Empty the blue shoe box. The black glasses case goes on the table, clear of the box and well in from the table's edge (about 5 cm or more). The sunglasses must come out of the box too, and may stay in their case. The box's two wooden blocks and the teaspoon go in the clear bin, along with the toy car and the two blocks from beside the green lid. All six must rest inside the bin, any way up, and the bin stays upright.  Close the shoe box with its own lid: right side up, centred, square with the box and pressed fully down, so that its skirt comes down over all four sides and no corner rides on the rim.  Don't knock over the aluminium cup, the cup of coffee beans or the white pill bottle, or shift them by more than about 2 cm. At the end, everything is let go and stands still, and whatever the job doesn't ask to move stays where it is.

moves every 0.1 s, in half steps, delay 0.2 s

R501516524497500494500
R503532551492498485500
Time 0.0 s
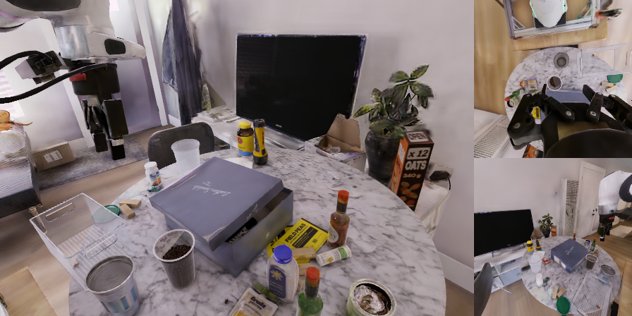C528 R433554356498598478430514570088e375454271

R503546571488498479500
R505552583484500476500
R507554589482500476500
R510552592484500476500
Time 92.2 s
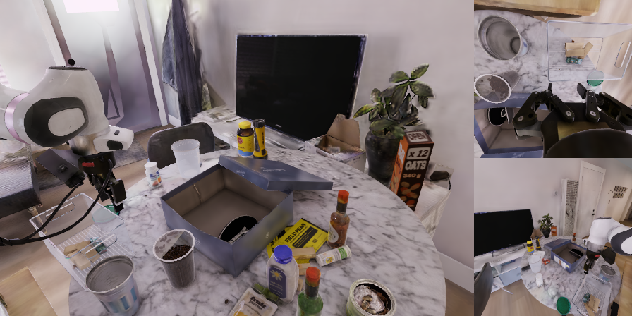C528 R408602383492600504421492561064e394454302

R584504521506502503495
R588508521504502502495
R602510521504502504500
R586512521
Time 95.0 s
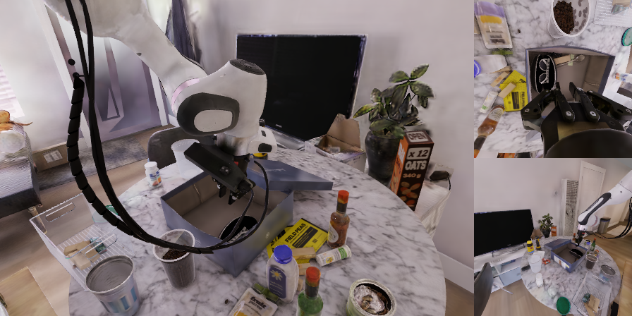C528 R483604385480596517426474562030e424466316

R525562513
R527556511
R529552509501504494500
R529550509501504494500
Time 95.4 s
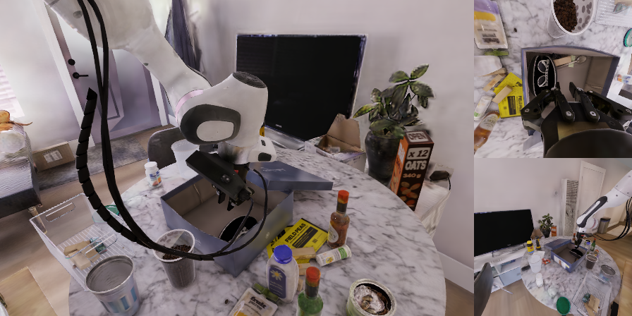C528 R482610386478596516426472561030e427469319

R529550509501504494500
R529550507499504494500
R532546505499504494500
R532540505499504494500
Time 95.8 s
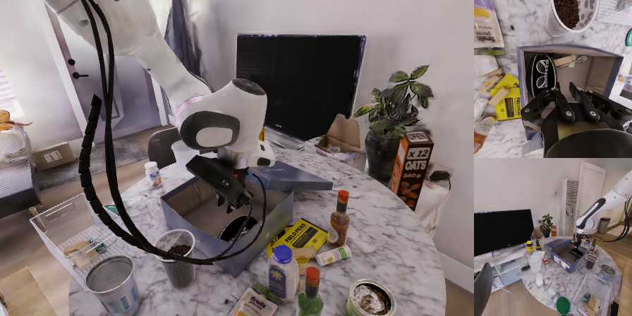C528 R481613387477596517426472561030e428470321

R532534503499504494500
R532532503499504494500
R532530503499504494500
R532530503499504494500
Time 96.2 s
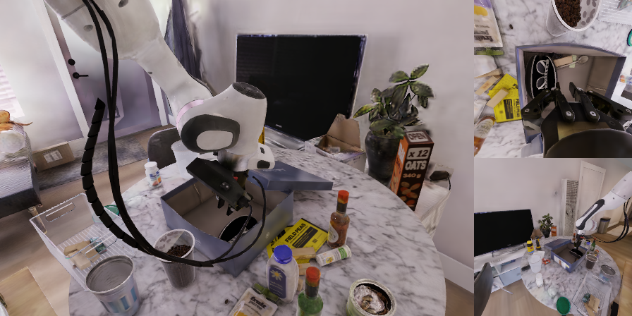C528 R481614387477596517426472561030e429472322

R528528501
R520522500
R512512499
R506502501
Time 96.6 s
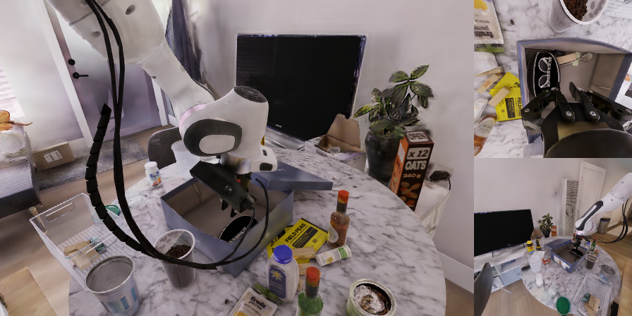C528 R484617388480596517426474562030e430473323

R502496500
R498492498
R496494496
R496494496
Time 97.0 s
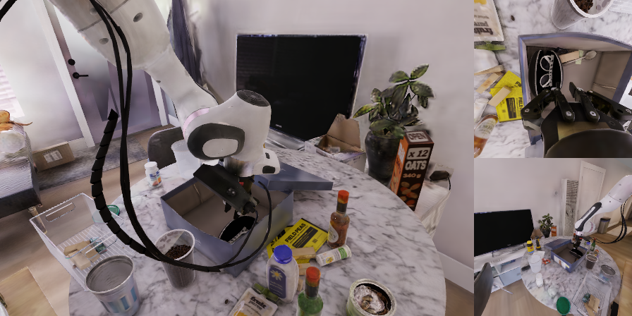C528 R486618388480597517426474562030e431475324

R496494496
R496494496
R496494496
R496494496
R494494495
R494496495
R494498495
R494498495
R494500495
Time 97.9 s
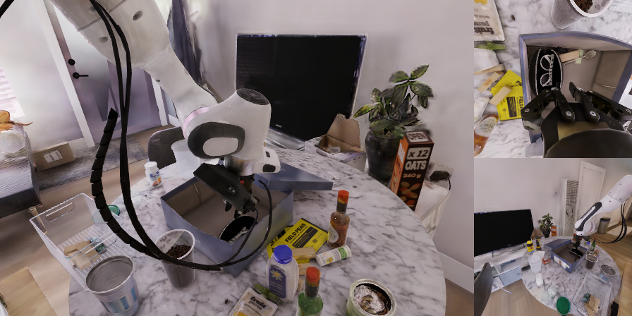C528 R486618388480597517426474563030e431474323

R496500498
hold
hold
hold
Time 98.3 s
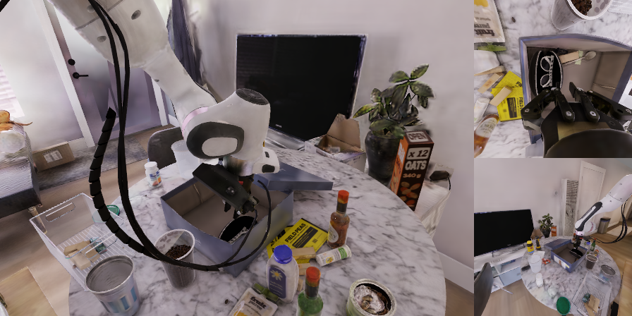C528 R485618388480597516427474563030e431474323

hold
R493522505
R489540509
R489544511
R492554517
R498556520
R500556522
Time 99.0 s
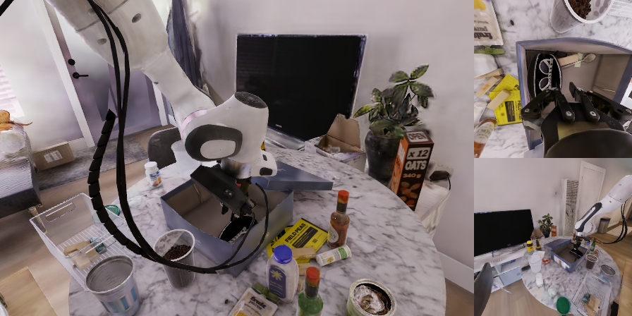C528 R483620387479597515426474563030e431475324

R504546523
R505542525504502496500
R509538525506502497500
R509536525506502497500
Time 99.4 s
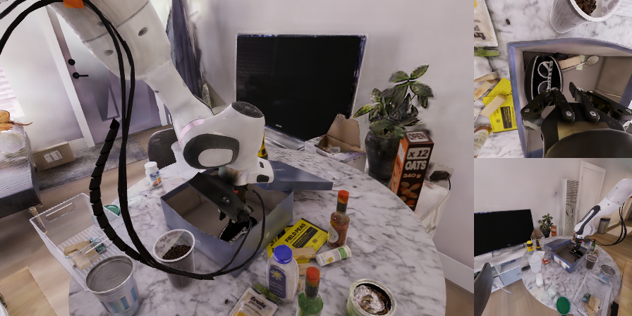C528 R481625387479597514426475562030e432477326

R509538527506502499500
R509540527506502499500
R509540527506502499500
R511536525506502497500
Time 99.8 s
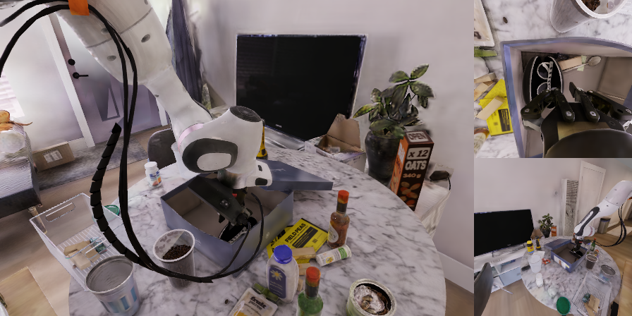C528 R480627387479597514426475562030e433478327

R511530525506502497500
R514524524506502499500
R514520524506502499500
R514520524506502499500
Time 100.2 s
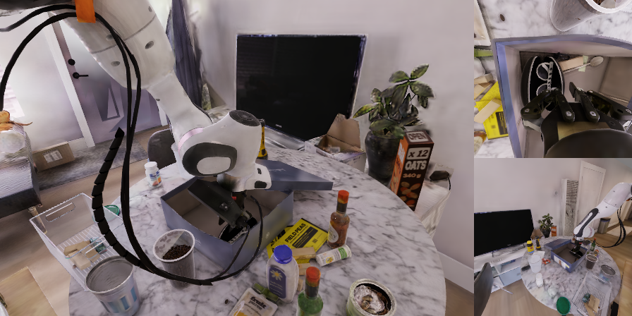C528 R480630388479597514426475562030e434480328

R512520523506502499500
R510520519506502499500
R507516513
R505510507
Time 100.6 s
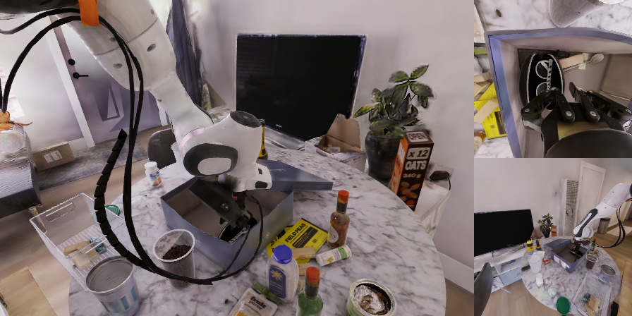C528 R481630390480597515427475563030e434481328

R504502502
R502496498
R500494498
R498494496
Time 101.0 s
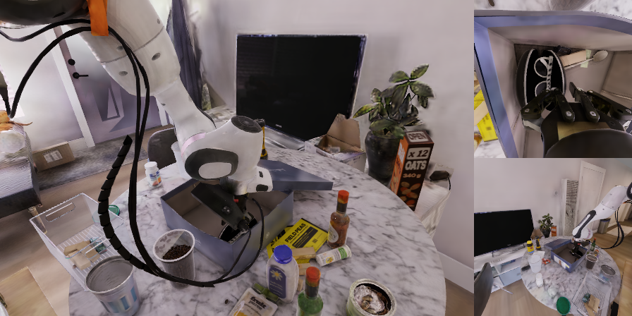C528 R482633391480597517427474563030e436483330

R498494496
R496494498
R496494498
R496494498
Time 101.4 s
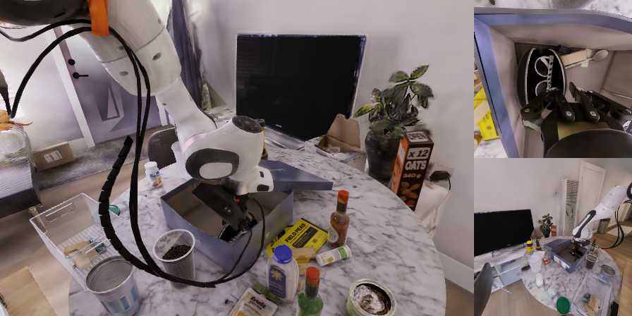C528 R482633391480597517427474563030e436483329

R496494498
R498494496
R496496496
R496496496
R496498496
R496498496
R496498496
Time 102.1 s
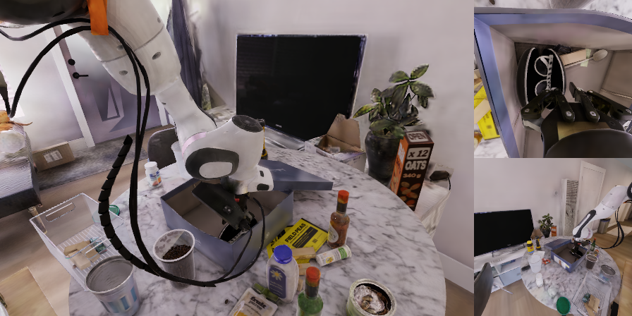C528 R482632391480596517427474563030e436483329

hold
hold
hold
hold
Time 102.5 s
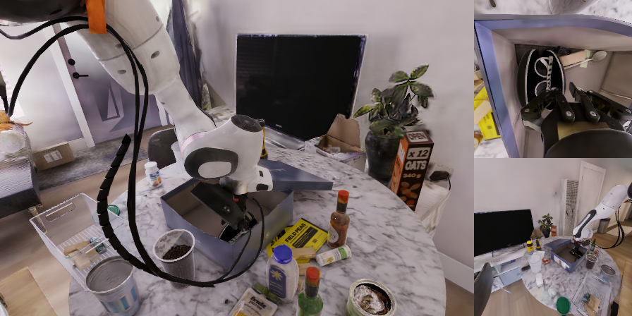C528 R482632391480596517427474563030e436482329

hold
R502502500500500500471
R502502500500500500471
R502502500500500500474
R500502500500500500484
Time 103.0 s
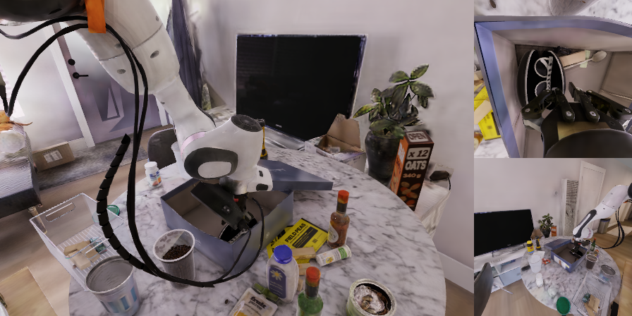C528 R482632391480596517427474563022e435482329

R500502502500500500493
R500502502500500500495
R500502502500500500495
R500502502500500500495
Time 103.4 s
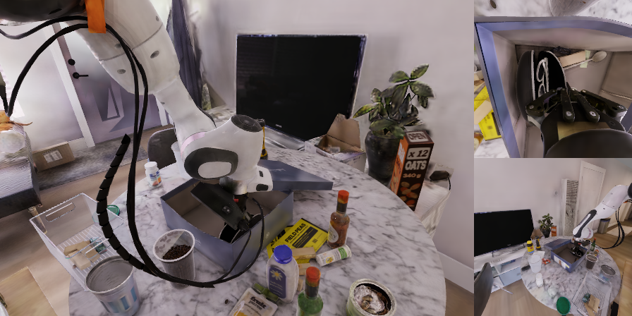C528 R482632391480596517427474563006e435482329

hold
hold
hold
hold
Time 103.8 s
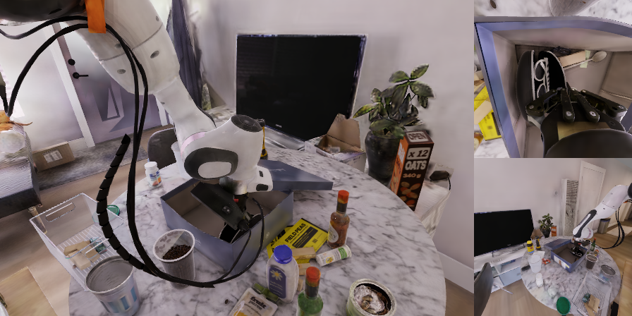C528 R481632391480596517427474563006e435482329

R503474512
R506446523
R489426547
R471414565
R448428575
R434448574
R431468565494500499495
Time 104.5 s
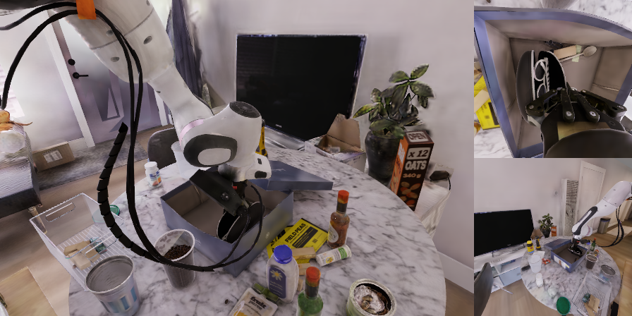C528 R480624397480596519426473562006e432479328

R433462563494500499495
R439448566494502499495
R450424553
R456408540
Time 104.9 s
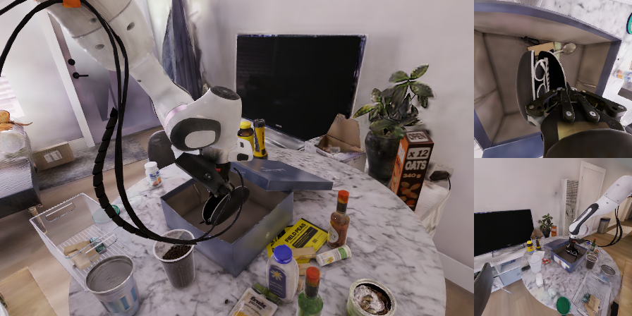C528 R469618409480596519426473561006e426476330

R463394522
R467388511494502499495
R457392512494502501495
R442398516
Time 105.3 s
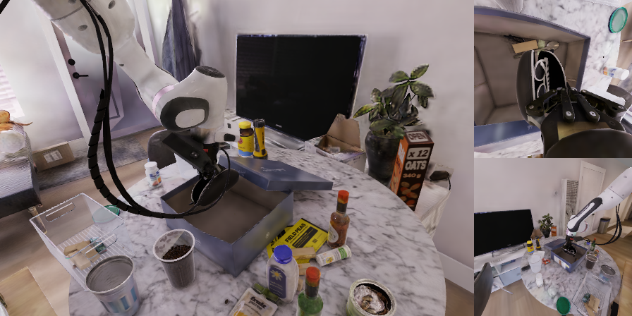C528 R462605417480596519426472561006e420471328

R427430526498502504495
R418460536500502504495
R415486539499500506495
R437500528499502506495
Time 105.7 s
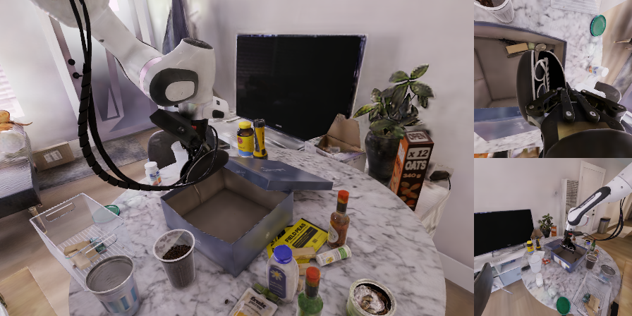C528 R453592423478596520426471560006e415467324

R440502536501504506495
R441502546503504508495
R434504557505504509495
R426506569505504509495
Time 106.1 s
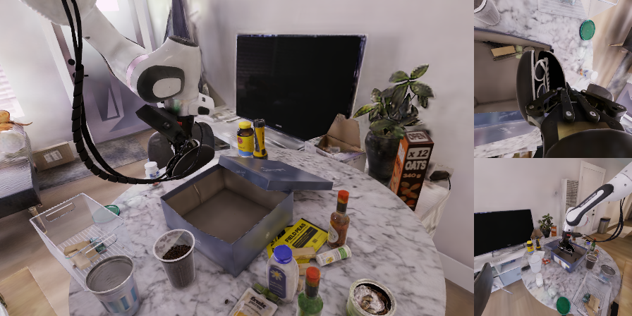C528 R443591427475595520426468559006e413466325

R425508579507504509495
R427510583507504509495
R429512585507504509495
R431516585507504509495
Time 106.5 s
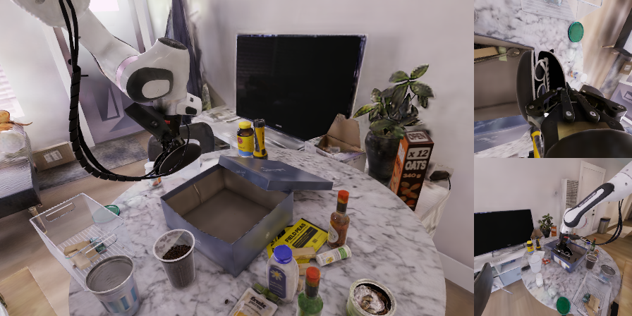C528 R431591435470593523427463557006e412467327

R433518585507506509495
R437536580507506511495
R444556575507504513495
R451568567509504513495
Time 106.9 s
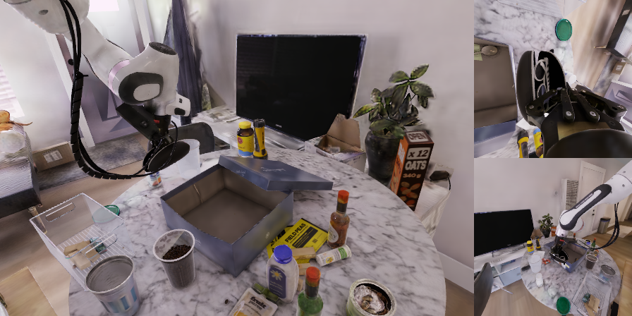C528 R420592444466590526428457555006e411471332

R468586555509502511495
R483598543509500511495
R494604534509500511495
R503608528511500511495
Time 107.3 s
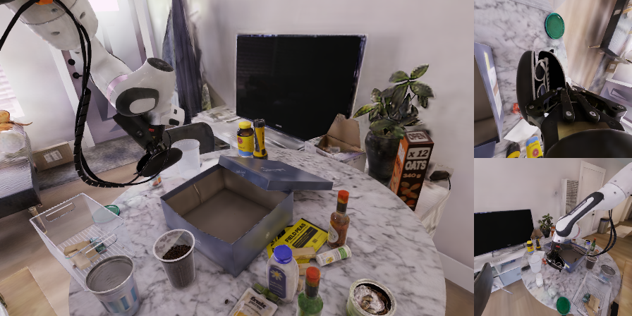C528 R413601449462588528431453554006e413476337

R507602527511500509495
R507592525509500509495
R505576525509500507495
R503562524508500505495
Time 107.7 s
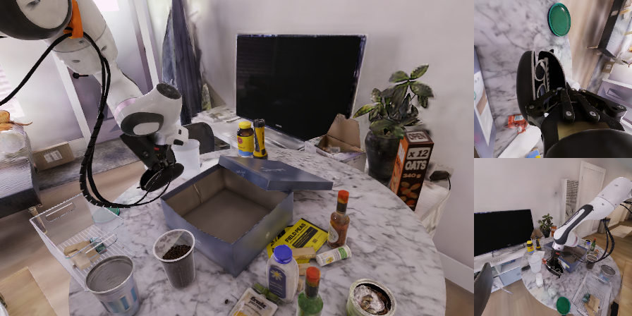C528 R412615450458585531433448552006e418485343

R503550524506502503495
R504542523
R504530521
R504528519
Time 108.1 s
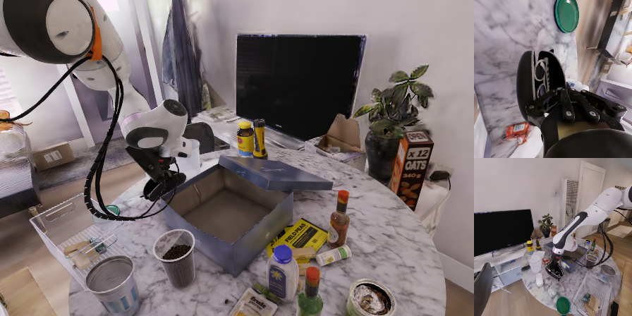C528 R412624451456584532434445551006e422491346

R504526517
R505528515
R503530514
R503532514
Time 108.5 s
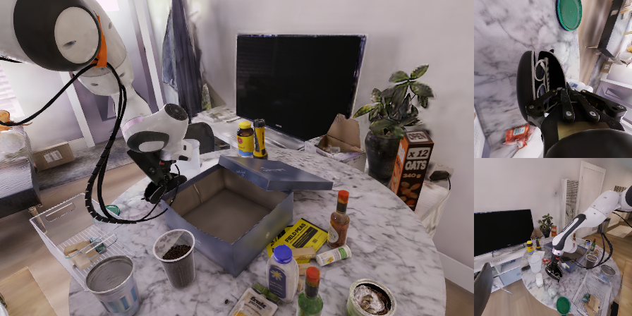C528 R412627451456584532434445551006e423494347

R503526514
R505520515
R505514515
R505512513
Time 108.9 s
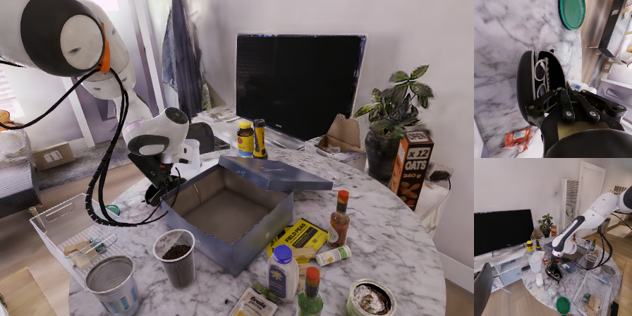C528 R412630452456584532434445551006e423495348

R505510513
R505512511
R503510510
R501508508502500500525
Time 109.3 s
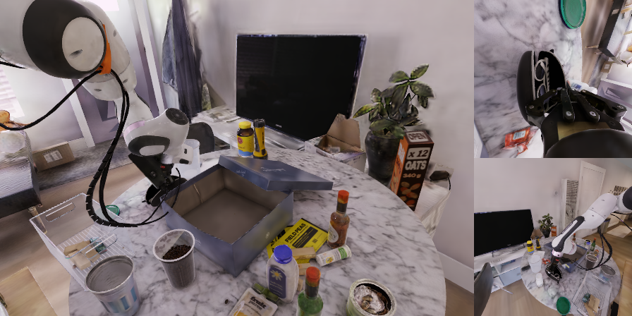C528 R412630452456583533434445551006e423496349

R500506504502500500525
R500502502502500500523
R500500500500500500513
hold
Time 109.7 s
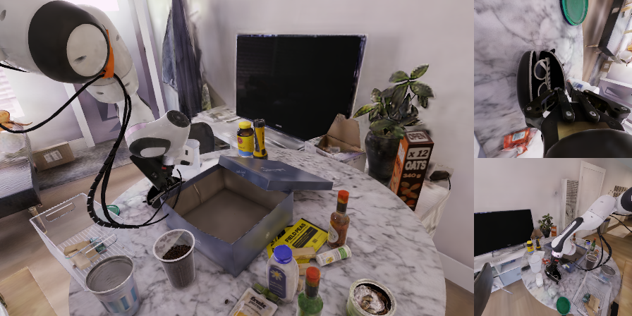C528 R412631453456583534434444551021e424498349

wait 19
R515466488
R531432477
R548400467
R557376458496498500500
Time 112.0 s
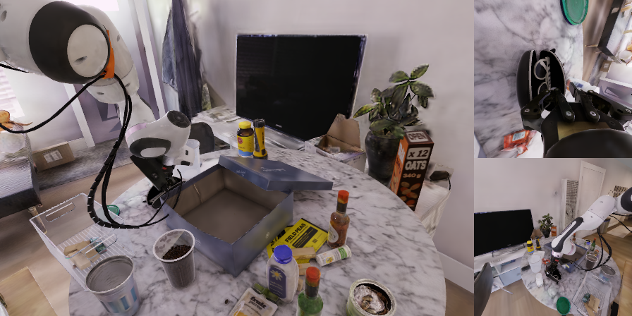C528 R414630453456583534434444551030e424495348

R566362447485494494509
R569358439475488489509
R567386433471488487515
R564416430473490487507
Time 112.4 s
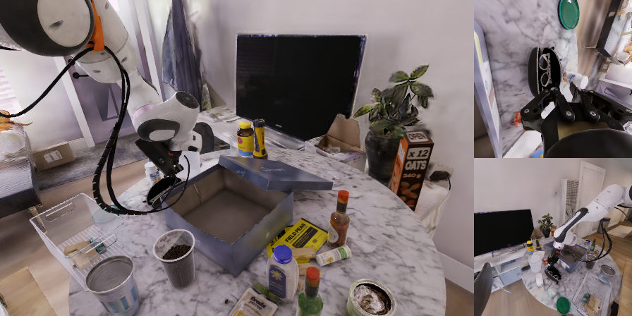C528 R422616449455584530433446551036e424487342

R561446434477492488506
R543472450483494492500
R541492450485494492507
R542502444485492492507
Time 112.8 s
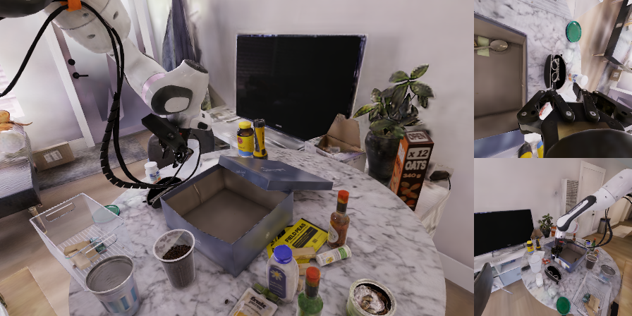C528 R434602439459590516427457553047e421479336

R549506437483492492505
R537502454487494493500
R543496454487492493507
R549490453487492493507
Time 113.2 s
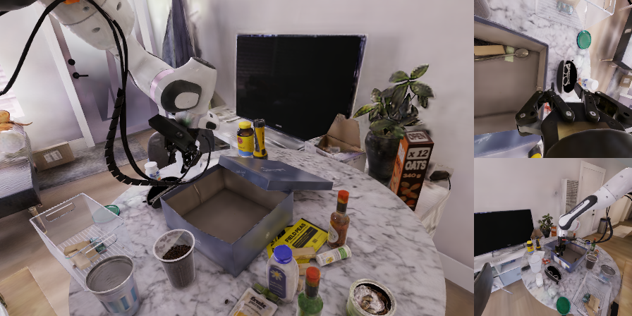C528 R441604429461592507424464554054e422478335

R560488448483490492505
R568486447483490492506
R570488447483490492507
R572490449483490492506
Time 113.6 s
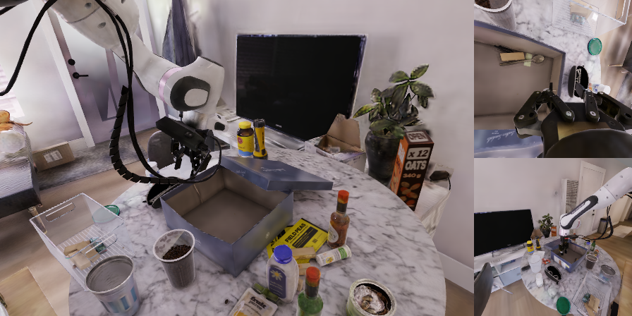C528 R449604420465594497421472554061e423477334

R570494449483490492506
R570498449483490492506
R570504451483488492505
R559524452481486492514
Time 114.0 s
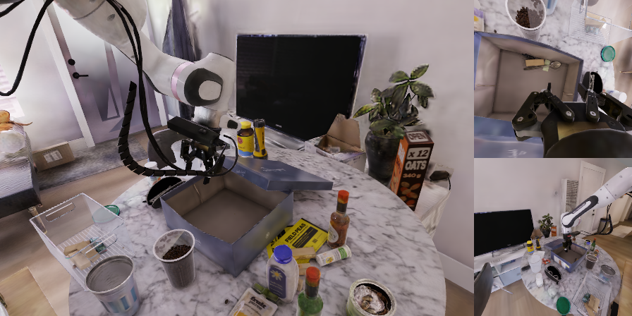C528 R462603408470594484417482553074e424477333

R549544453477484492514
R536556462477484492512
R517574474481486492500
R500586482485488492500
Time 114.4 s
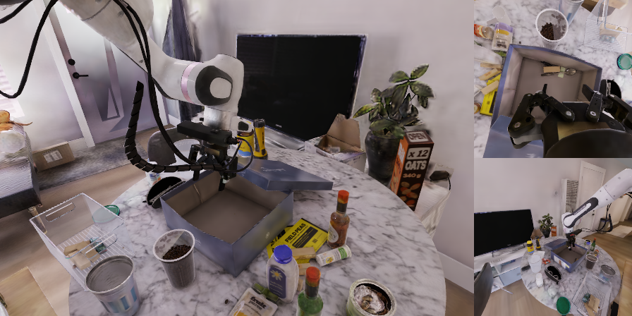C528 R469605398475593473414491550087e426479333

R489588491487490493500
R490572501493492493500
R491566505498494496500
R493556505502496496500
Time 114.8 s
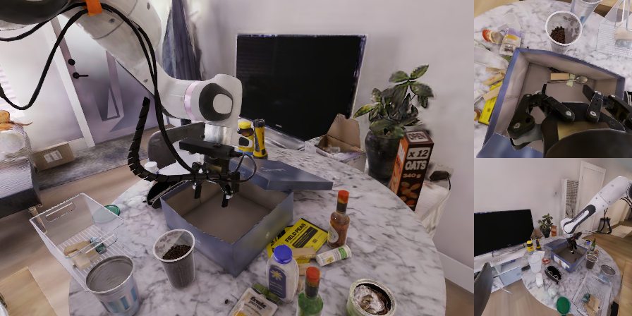C528 R470615391478590462411498547088e427483337

R495552506504496496500
R496546504504496496500
R493542505504496496500
R495536510506496497500
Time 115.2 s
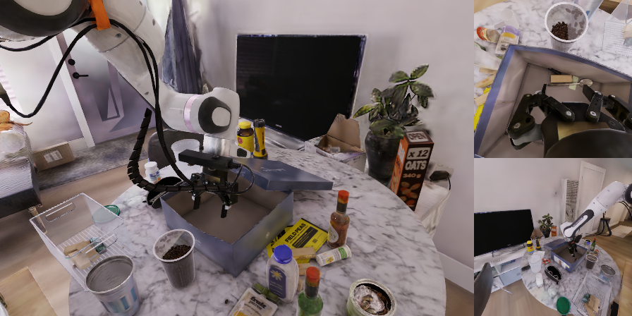C528 R468622389479589460411500546088e428486339

R495534512506498497500
R495532512506498497500
R495532510504498496500
R495532512504498496500
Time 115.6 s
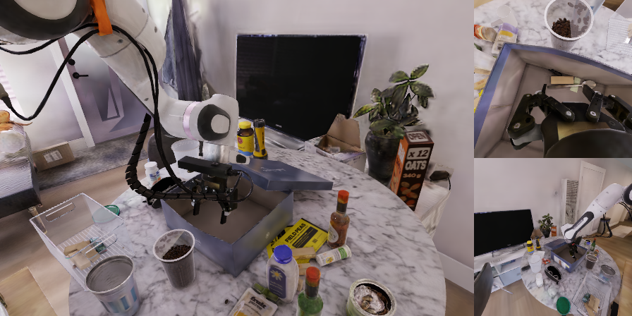C528 R468626387479589460411500546088e428487340

R495526514504496496500
R496522516506496497500
R498516518506496497500
R498514518506496499500
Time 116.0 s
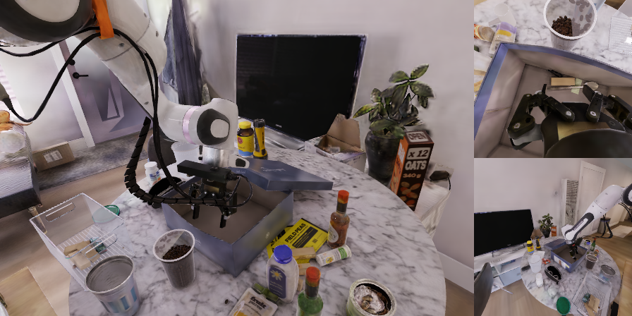C528 R467628386480589460411500546088e428488340

R498514518504496498500
R498512518504496498500
R496512516
R497510514
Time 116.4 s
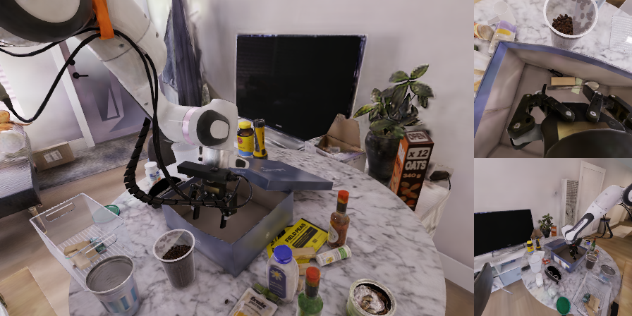C528 R468629387480590461411500545088e428488340

R497506510
R499504506
hold
hold
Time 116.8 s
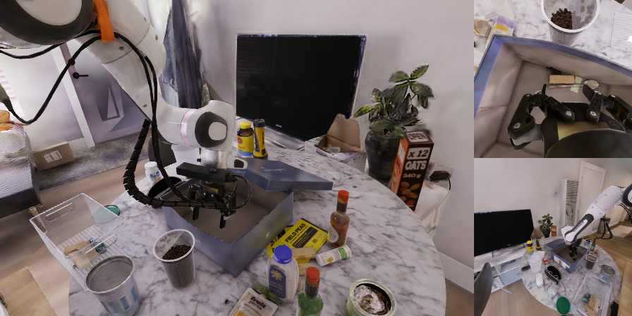C528 R467630388481590461410500544088e428489341

R504498502
hold
hold
hold
hold
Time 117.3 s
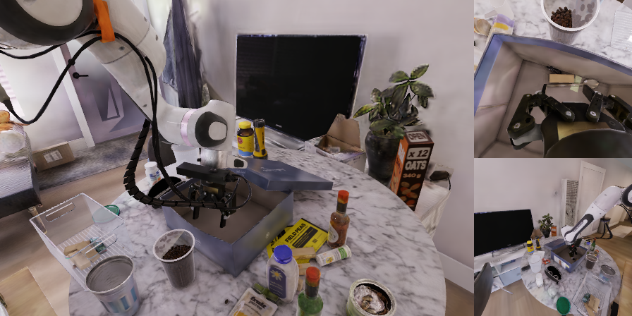C528 R467630389482591462410500544088e428489341

hold
hold
hold
hold
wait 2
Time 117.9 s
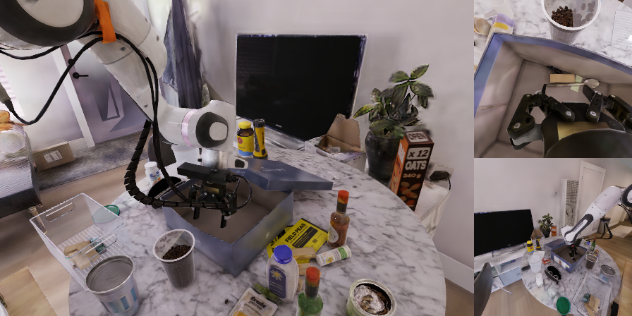C528 R468630389481591462410500544088e428489341

R493518491
R492534485
R490546483500502500500
R492544485
R493540487
R495534489
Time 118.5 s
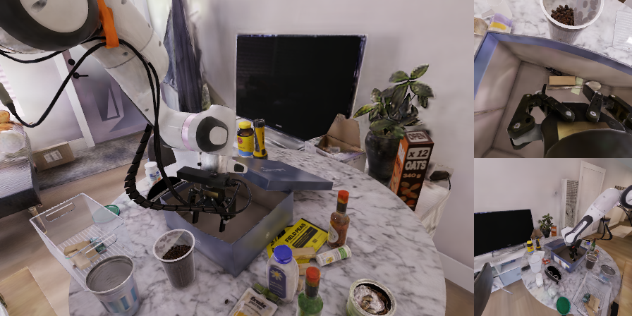C528 R466634387480590460410500544088e429491342

R495528491
R495522493
R495520493
R495520491
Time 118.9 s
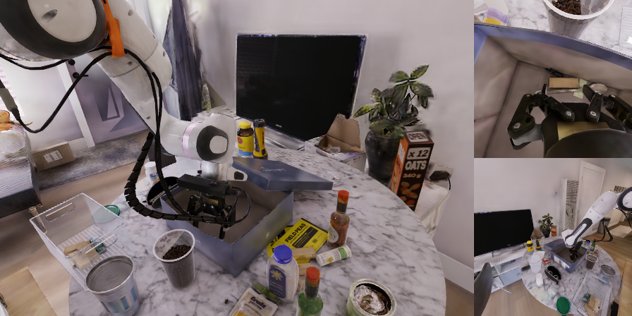C528 R466638385480590460410500544088e430493343

R495520491
R495520491
R495516493
R496512496
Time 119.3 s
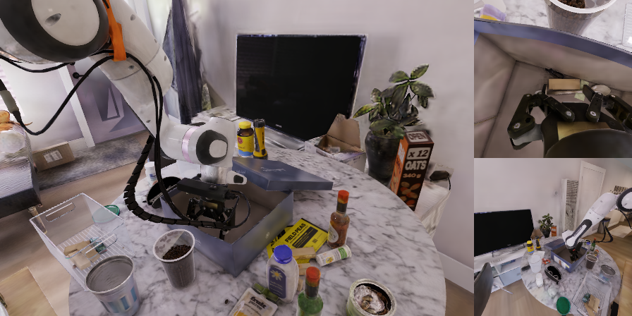C528 R465641385480590460410500544088e430494343

R498508496
R498504498
R498504498
R498504498
